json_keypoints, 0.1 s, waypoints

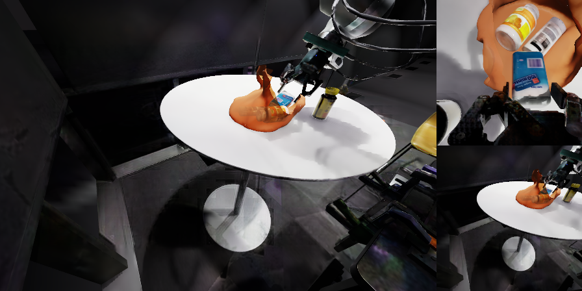R 623 -15 56, 6 58 -81, 93 27 26, 68. Camera 288 515 259, 65 -44 -62, -53 -85 4
{"arm": {"points": [616.2, -84.9, 153.4, 582.3, -27.3, 44.4, 663.8, -3.5, 67.1]}}

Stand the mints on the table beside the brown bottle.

{"arm": {"points": [620.1, -84.4, 149.2, 585.9, -27.6, 39.8, 667.7, -2.5, 63.2]}}
